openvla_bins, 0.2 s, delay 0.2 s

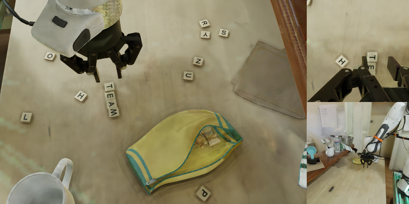R -87 -54 619, 1 46 89, 98 -18 9, 38. Camera 564, -2 -47 -88

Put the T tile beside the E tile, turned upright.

128 124 121 128 128 128 188
